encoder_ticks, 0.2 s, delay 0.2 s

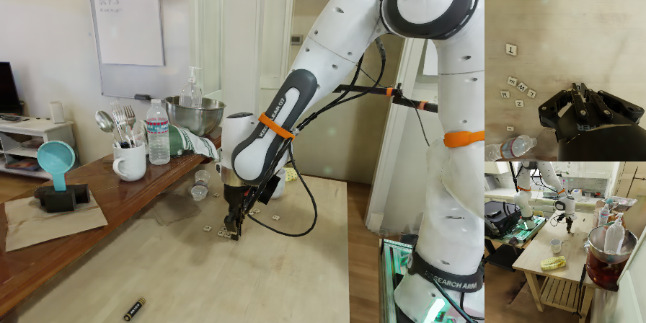R joints 11 15 -11 -140 6 154 -10, 486 -7 15, 0 0 -100, -8 100 0, 17. Camera 209 639 517, 36 -86 -37, -92 -40 4
2174,2215,1922,461,2118,3802,1930,17

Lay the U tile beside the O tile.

2177,2214,1915,462,2119,3798,1922,7
